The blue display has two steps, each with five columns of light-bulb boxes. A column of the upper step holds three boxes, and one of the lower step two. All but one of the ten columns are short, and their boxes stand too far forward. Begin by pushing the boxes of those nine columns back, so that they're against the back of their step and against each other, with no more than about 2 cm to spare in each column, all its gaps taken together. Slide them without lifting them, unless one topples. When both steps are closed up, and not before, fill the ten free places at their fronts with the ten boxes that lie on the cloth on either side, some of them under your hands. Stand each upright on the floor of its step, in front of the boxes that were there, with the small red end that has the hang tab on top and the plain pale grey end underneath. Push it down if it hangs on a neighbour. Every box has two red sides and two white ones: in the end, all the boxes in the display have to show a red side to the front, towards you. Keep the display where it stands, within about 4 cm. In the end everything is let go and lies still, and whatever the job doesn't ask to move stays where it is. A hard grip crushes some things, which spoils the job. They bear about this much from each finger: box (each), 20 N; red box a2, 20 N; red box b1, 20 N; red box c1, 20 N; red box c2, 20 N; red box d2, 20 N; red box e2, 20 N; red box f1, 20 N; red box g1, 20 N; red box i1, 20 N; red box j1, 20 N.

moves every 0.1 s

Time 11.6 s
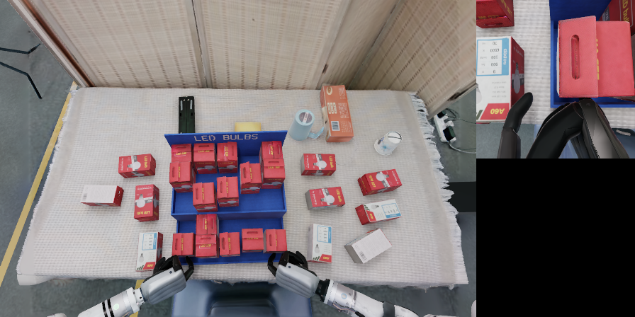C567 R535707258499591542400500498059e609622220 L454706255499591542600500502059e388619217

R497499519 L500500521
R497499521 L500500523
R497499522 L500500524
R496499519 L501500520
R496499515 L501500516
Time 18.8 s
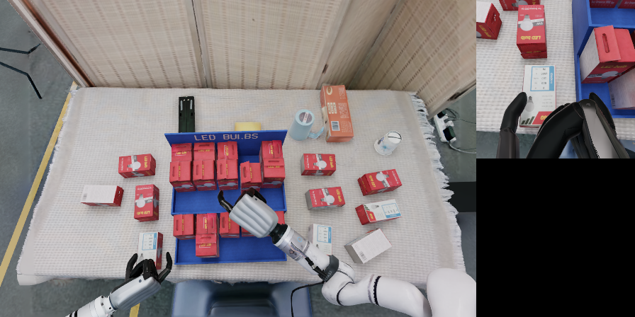C567 R501677294459583538417449523096e595633230 L438694255500577564600497504081e385618207

R493495546496505510500 L481519477501499503500
R494497535499502505500 L488512486
R496498527 L494508491500500501500
R496500523 L499503496
R496499524 L500501497
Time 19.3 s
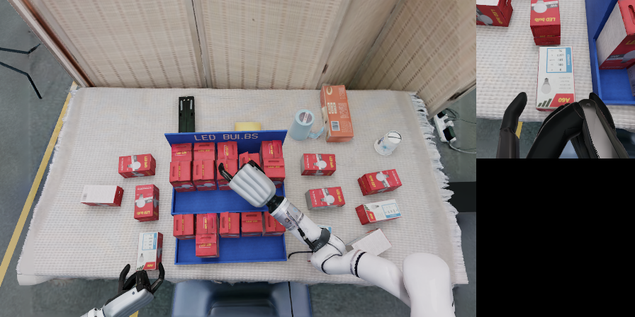C567 R500676311455581537422444527096e586633237 L433699249497577564600500505081e385622202

R496499523
R497499522
R497499517
R496499513
R496500508
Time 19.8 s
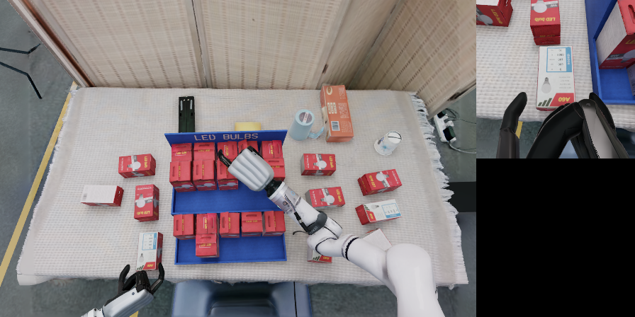C567 R499676321454581537422443527096e580632241 L433699249497577564600499505081e385622202

R498500506
R501500504
R501501502
R501497495
R501493488
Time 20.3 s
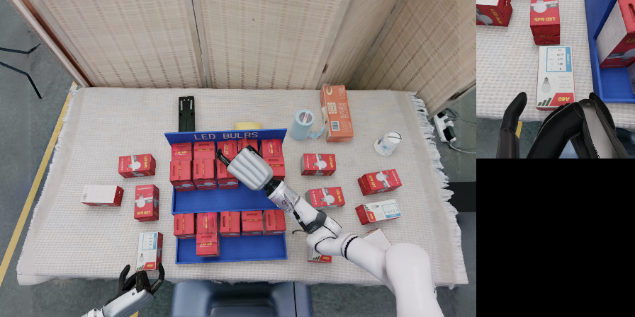C567 R499675320455581538422444526096e579632242 L433699249498577564600499505081e385622202

R501494490
R501499497
hold
hold
hold
L500504500
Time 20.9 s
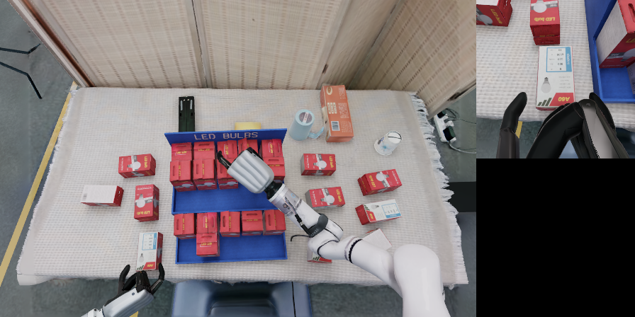C567 R499674318454581538422443527096e582631241 L433699249497577564600500505081e386623202

L500508500
L501515500
L501520500
L502519501500499500492
L503515501500499499492
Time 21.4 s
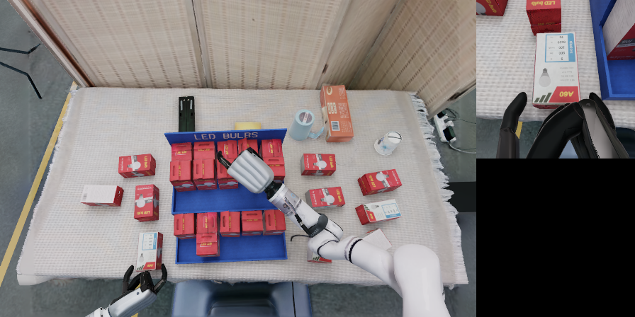C567 R499674318455581538422444527096e582631241 L433707249497577564600500504080e389630201

L501510501500500499482
L501506501501500500484
L501501501501499500482
L500499501500499500489
hold
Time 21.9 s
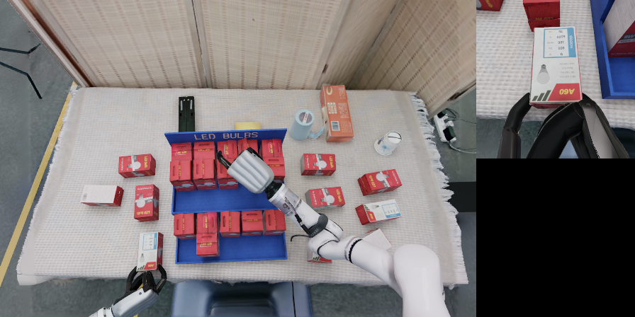C567 R499674318455581538422444527096e582631241 L433709249497577564600500505056e391633200

L498500502
hold
hold
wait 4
R501499496499500500489 L502496500
R502498492498500501489 L503493500
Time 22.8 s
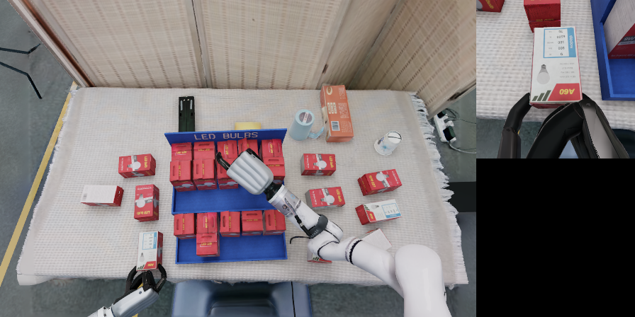C567 R499673317454581537422444527093e584631240 L434708249497577564600500505056e390632201

R508496486496502503500 L503490500
R512495481494504505500 L503488500500501500500
R521493478493506505500 L505483496496502498485
R529493478493509504500 L508480491493504497485
R542494485493512502500 L512473484486507494485
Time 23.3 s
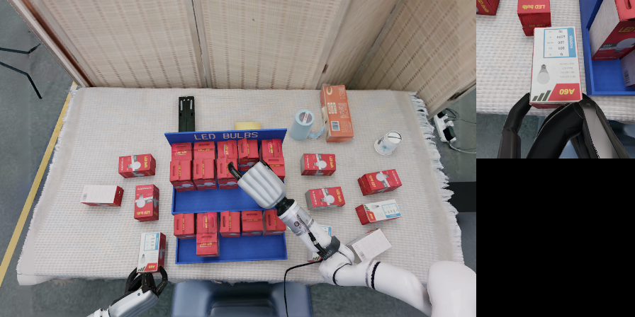C567 R508670307453581534429442539091e595630232 L438700246503582557600495502056e386621205

R550495491493514500500 L516468478480510492490
R560498502494517497500 L518468479478511492490
R563501507494519496500 L520472480477511493490
R565505511495519494500 L523478484478511495490
R563507513495518492500 L525482488479510496490
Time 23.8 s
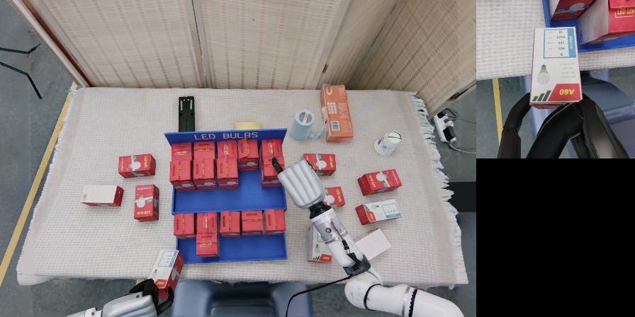C567 R538670308472587539440452564091e607626220 L449686236523596515597479490056e386601220

R563512514494518490500 L529487492478509498490
R561515513494517489500 L533491495478508498490
R560520511493516488500 L537494502477507500490
R559523510492516487500 L541497504476507501490
R558526508491515485500 L543498510478506501490
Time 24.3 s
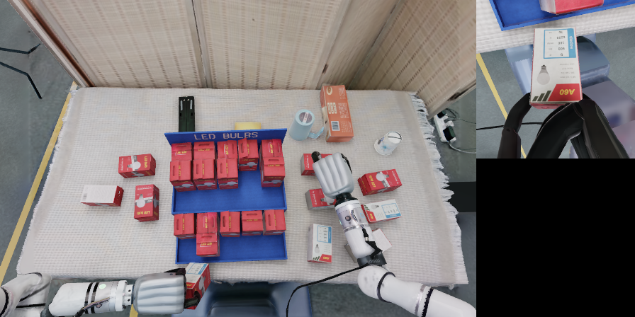C567 R565678313501594533451471583091e610622219 L466683235524593473596473489056e397593236

R556528506490514484500 L544499513479505502490
R555530503489514483500 L544498519480503503490
R554530501489514483500 L543497522482502504490
R551528499489513484500 L538497525485502505490
R548526498489513484500 L534498527486501505490
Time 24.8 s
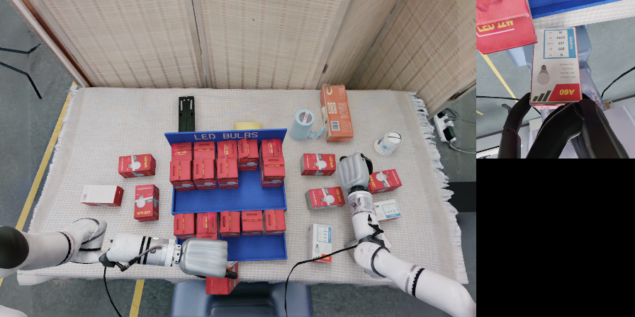C567 R596694315539592508471504596091e606620227 L489681246516576437597477497056e419590251

R540520497491511487500 L528499529488500507490
R532515496493509490500 L523500528491500508490
R521510497495506493500 L515502529493500509490
R513506498497504496500 L509504529494499509490
R505503499498502498500 L504505524496500508490
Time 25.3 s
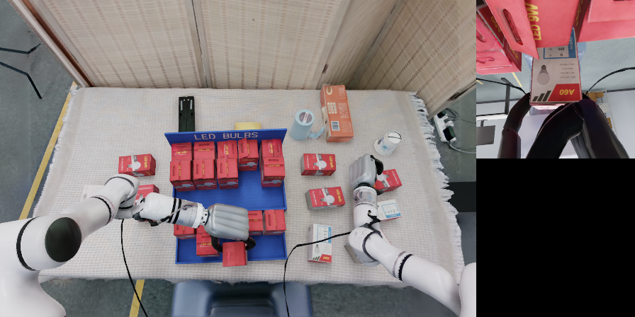C567 R609699314552585494484517597091e601621232 L498681261507566425600493503056e435591255

R503502499 L501505518497500508490
L500504511498500506490
L500503507500500503490
L498503502
L499502500
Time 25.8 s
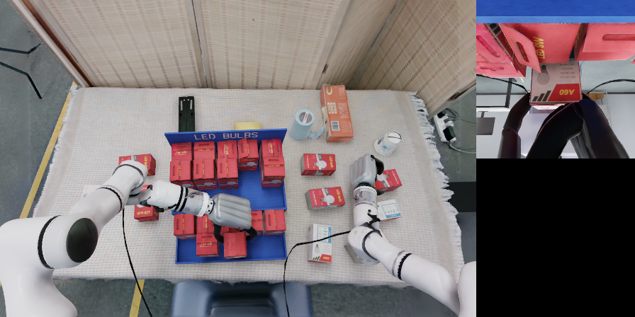C567 R609699314552585493484517597091e601622233 L498682266503565424600499504056e440592256

L499502499
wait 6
R500504500 L497500501500500500505
R500508500 L495500503
R499515500 L492503503
R499520500 L490506503500501499500
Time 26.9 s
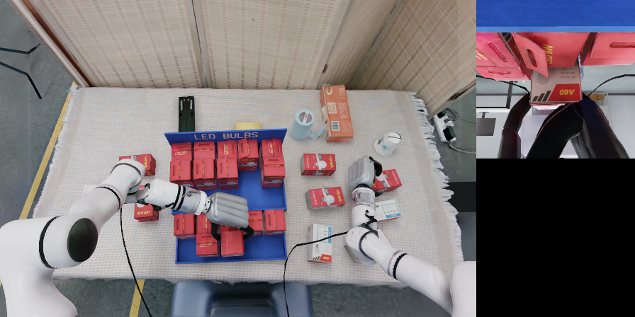C567 R610704314552585493485517597090e599624233 L495684267503565424600500503056e439594256

R499520499500500500490 L493511501
R499516500500500500490 L498514499
R499511500500500500482 L500512497500500499525
R499507500500499500487 L500508498500500499525
R499502500500499500485 L501503499499500500512
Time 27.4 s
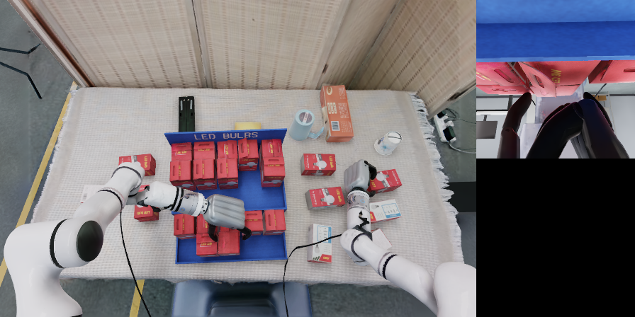C567 R609710313551586493485517597062e596629232 L494689268503566425600499503068e438599256

R501499500500500499489 L501501499499500500505
hold
hold
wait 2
R499495500 L500495500
R497491501 L500491500
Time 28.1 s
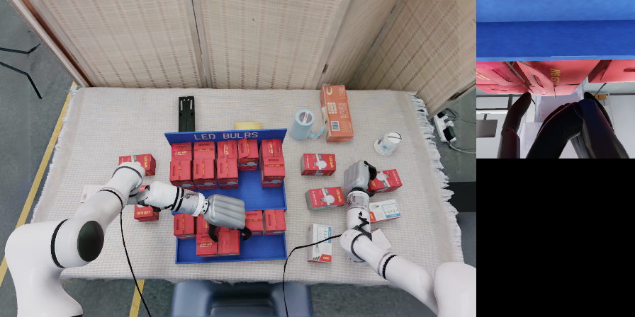C567 R609709313552585493485518597057e597628232 L494688267503565424600499502069e438598256

R494485502501499502500 L500487501
R492480503502499503500 L499485502501499500500
R481471505503497510487 L493482509505495499515
R470464507505494517487 L488480516508491499515
R464457509506492521487 L479477528512484499509
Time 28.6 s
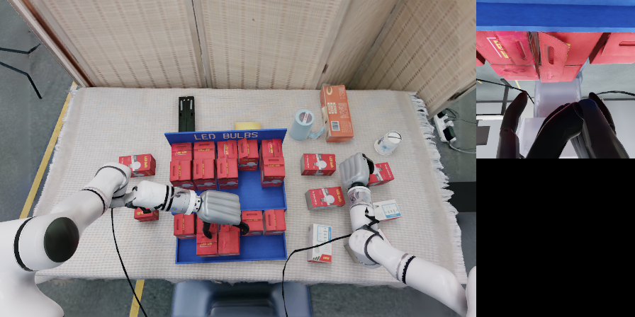C567 R597697315535594500475509597057e603618231 L491680271509571430599497510080e433588254

R463457508506491522490 L471476535516479499505
R462454508505491523490 L464476539517476500500
R462454506503492522490 L461477539516475500500
R462451505502493521490 L458478539516475501500
R462451503501494521490 L456480538515476502500
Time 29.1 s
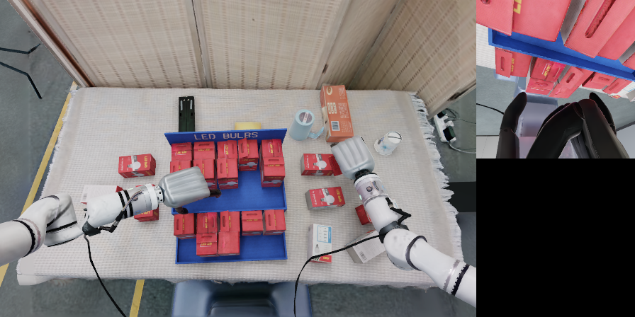C567 R576674318493599509463489592057e612602225 L473669290530589464589488545081e415574244

R463450502499495521490 L454482536515477504500
R462450501497496520490 L452485535514477505500
R459451500496498520490 L451491535513476506500
R455452498496499521490 L450497535512476508500
R453457496494500522490 L454508532509477509500
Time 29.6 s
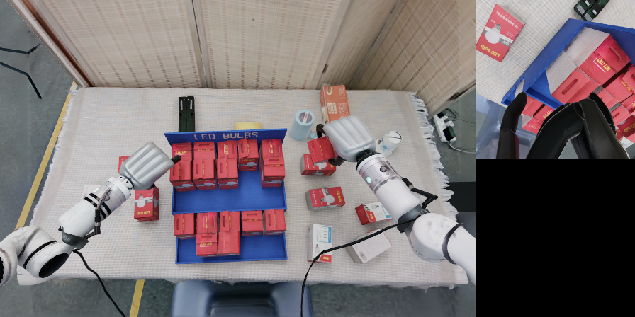C567 R554651318455589502467481592057e611586225 L448665309522597502568483572081e408573239

R450460496492500522490 L457516531508478510500
R446468495490501522490 L464529527504479512500
R443475494489502522490 L468536527502480514500
R445490492487502520490 L475542523501482514500
R447499492486502518490 L478545521500483514500
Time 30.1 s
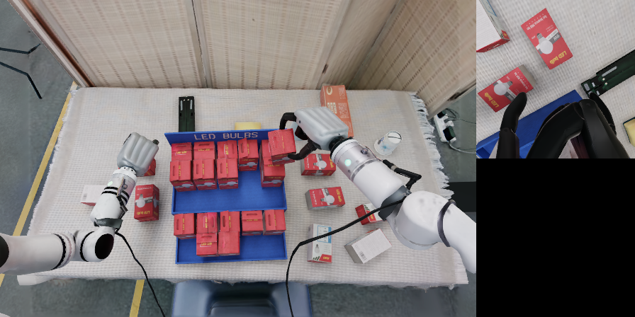C567 R527639315424564489476489596057e603578232 L428680325492599514542490590081e418587249

R456508492487502514490 L484545517498484513500
R465511493489502510490 L487543515498485513500
R479510495492502506490 L491537510498488511500
R486506497495501504490 L495532505497491508500
R494503499498501502490 L498521503498494505500
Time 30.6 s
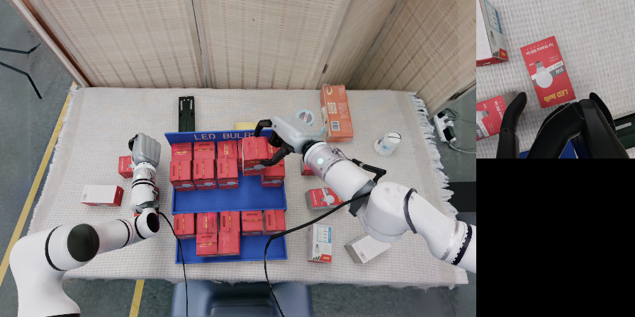C567 R513643313416551483480500598057e597580239 L421696332469595509522498597081e434606255

R498501500 L500514501499496503500
L501507500
L502504499
hold
hold
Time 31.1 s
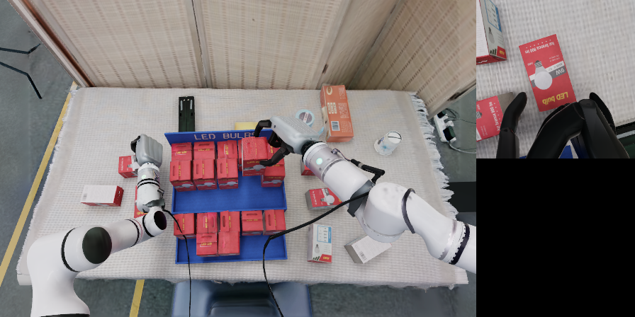C567 R513643313415550483480500598057e597581239 L421698332466594508520499598081e437611255

hold
R498500498500500500507 L500504500
R497501496 L500508500
R496506495501500499500 L500517499
R497512495502500498500 L500523498
R499523498 L501523497499501500496
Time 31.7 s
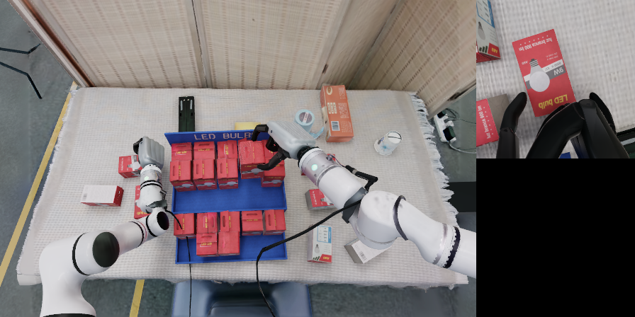C567 R512647311416552484480498598057e597585240 L421704333466594508520499598081e437616253

R500529501 L501519497
R501533502 L501513498499500500484
R502534503 L500509498499500500484
R501532503 L499504498499500500482
R501530502 L499501498500500500489
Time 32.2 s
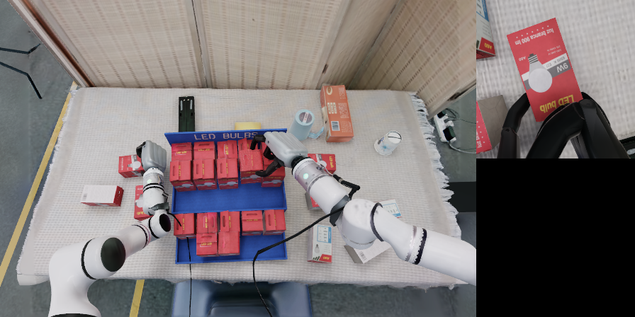C567 R512662313416552484480498598057e597599242 L421709333466594507521500598061e438621252

R500524500
R501520500
R501513500500500500526
R501509499500501500526
R501505500500501500512
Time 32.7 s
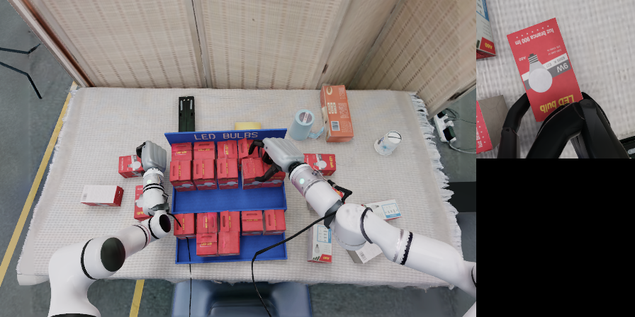C567 R512669313416552484481498598070e597606242 L421709332466594508521500598061e438621252

R501502500500500500505
hold
hold
R502501501
R502501501
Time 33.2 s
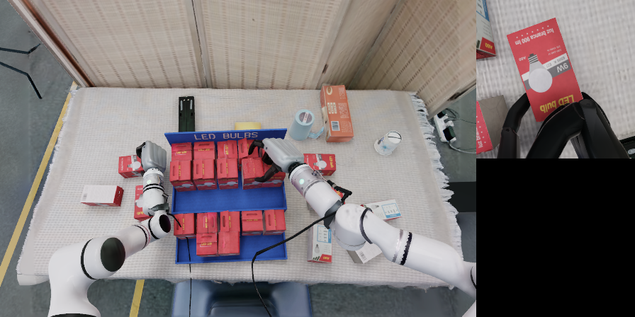C567 R512669313416552484480498598071e597606242 L421709332466594508521500598061e438621252

hold
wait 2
R501496498 L500497499
R501493497 L499493498
R502489496 L501483496501500498500
R502486495501500499500 L502475494502501497500
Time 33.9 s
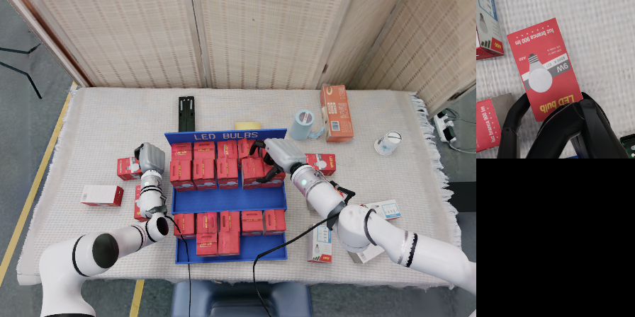C567 R513667311416552484480498598071e598605241 L421706329468595507521500598061e435616253

R506488490506498496514 L505463489507504493484
R510491486511496493514 L508456482511507488484
R519499480517493487508 L507454476511508485484
R526503475522491482500 L506456472511508483490
R528509471523490480500 L507462466509507481490
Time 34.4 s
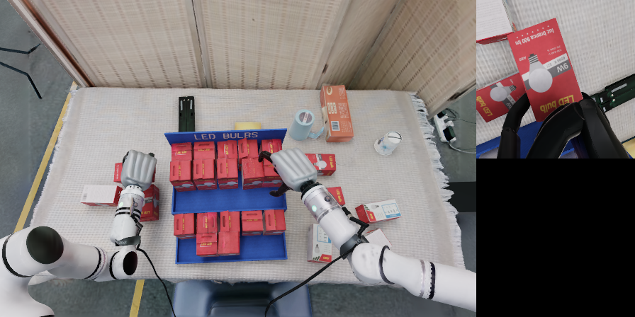C567 R521665302432573493466478591082e606607233 L427687316498597523529478593061e420602252

R526512470524490480500 L508469460506506479490
R526516470523490479500 L508476455504505479490
R526517469521490479500 L507480452502503479490
R526519469520490478500 L508488449499502477490
R526521469520490478500 L509492449498501477490
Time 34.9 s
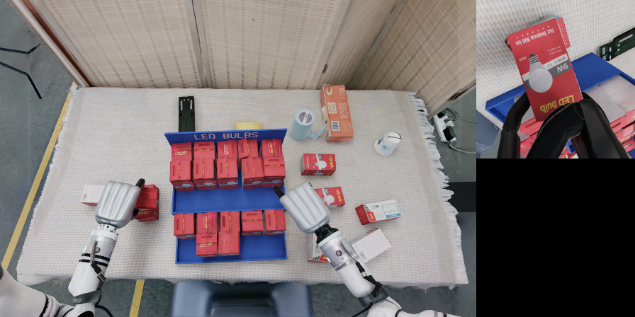C567 R535674286466592517438464570082e614617215 L431678290539589524523465591061e403600241

R526524469519489478500 L511497447497501477490
R526525469519489477500 L514500447496501476490
R525525469519489478500 L518506448494501476490
R524524470519488479500 L521509450493502475490
R524524470520487480500 L523510461495502476490
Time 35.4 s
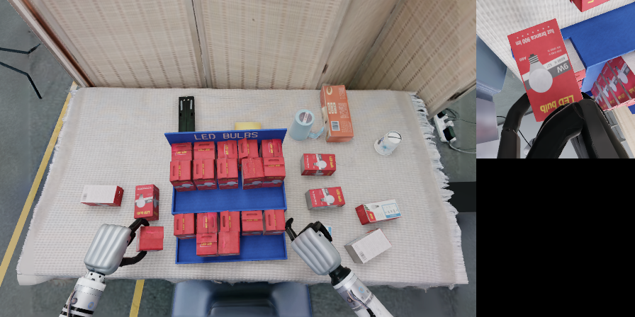C567 R548687271497589545413475544082e616621203 L439680264574565516509468594061e392610229

R523524469520487480500 L524511471496501478490
R521523469519488481500 L528511484497501480490e498527481
R520521470518488483500 L528511493499500481490e502527485
R516517475515490487500 L525508500500500485490
R512513480512492489500 L522507504500500489490
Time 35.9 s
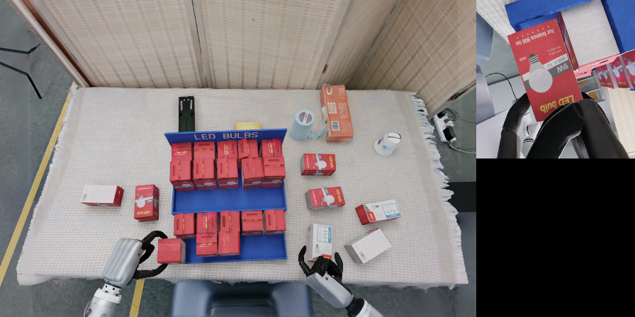C567 R559697258511571569402494521082e613629197 L451684258591540513499470595061e392623221

R507508487508495493500 L514505506501500493490
R505505491505497496500 L509504504501500496490
R501501496503499499500 L504502502
L502501500
hold
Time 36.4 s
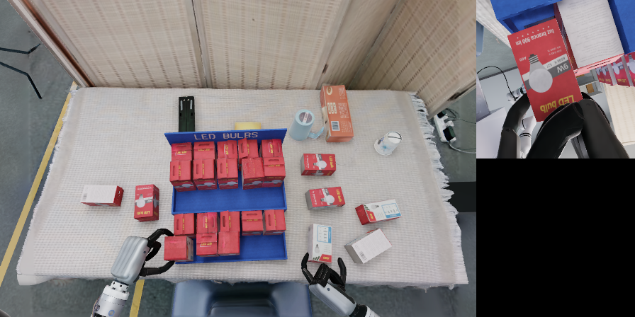C567 R561700254512564576401500516082e611633195 L455685260593533514497469595061e394626221

hold
hold
R500504500 L503501502500501500504
R500508500 L504501504
R500515500 L507504507500502500500
R499520500 L510508508500502500500
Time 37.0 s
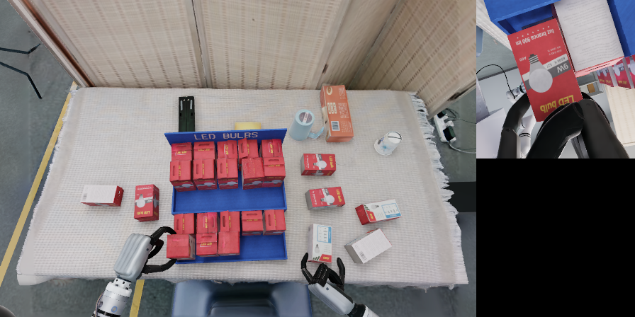C567 R562704254513564576401500516082e608637195 L457686262594533513498469595061e395627222

R498519500500499500492 L507512505
R498515500500499501492 L504515501501502499500
R498510500500500501482 L501513500500501500523
R498506500500500500485 L501510499500500500523
R499502500500500500484 L500505500500500500511
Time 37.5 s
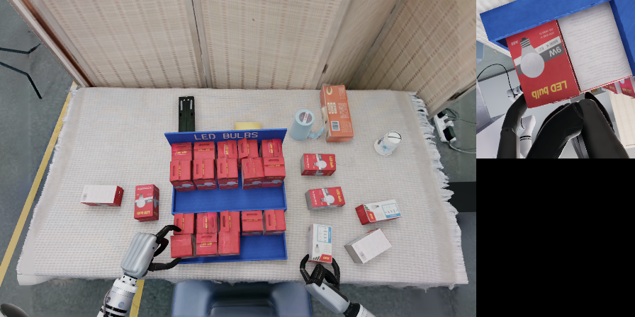C567 R561710254512564576401500516060e602643194 L458692263594532511499468595071e397631222

R500499500500500500489 L501502500500500500505
hold
hold
hold
hold
R500497501 L500497499
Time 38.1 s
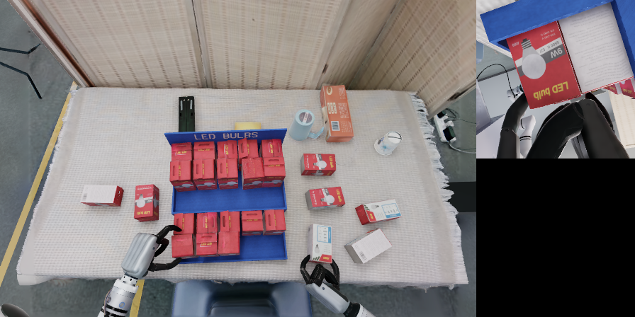C567 R561710253512564576401500516056e603642195 L458692262594532511499468595072e397631222

R498494501 L500493498
R495485502498499501500 L499488496
R493478503496499502500 L498487496499500500500
R494471506489496504486 L492490497496497501512
R493468507482492506486 L487493497493494501512
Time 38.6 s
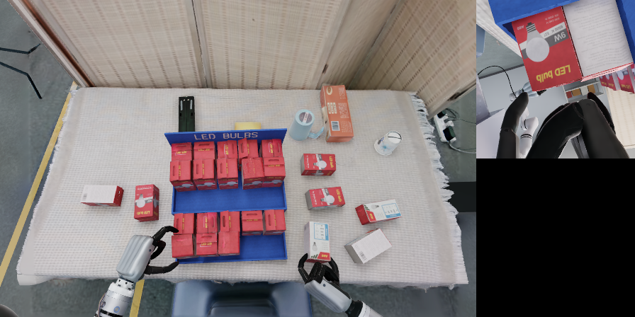C567 R557700255504574568401495512056e612629200 L456687261593533513497473596078e395626223

R495465510480490506486 L474500501486488502507
R495466509479490505490 L464506504480483503500
R495465509479491504490 L459510512478480503500
R495464508479492503490 L459512517478478503500
R494463508478493502490 L465511523481477503500
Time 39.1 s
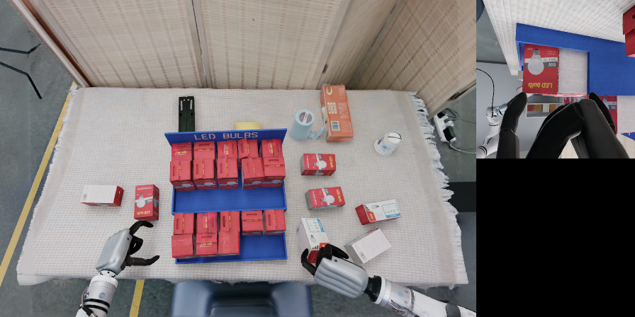C567 R553682258486594530401486501056e615599218 L439692266585544530464506593081e392612227

R493463508478493501490 L471510526484477503500
R490464509478494500490 L478508527487478502500
R487465508478494499490 L481507526489478502500
R481470508477495498490 L485507525490478503500
R477475509477495496490 L487506524490477504500
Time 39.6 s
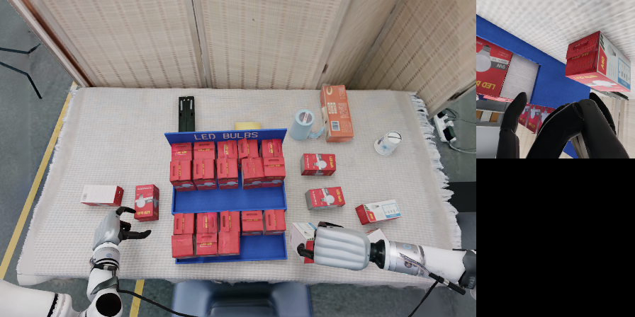C567 R546666260484597483401484500056e603575230 L428695280565557550430521568081e401604239

R473484510477494495490 L491506520489475504500
R470490512478494494490 L491505516489473504500
R468496511480495493490 L495505509488472504500
R468499511481496493490 L497505505488471505500
R475503510485497493490 L502504501489473505500
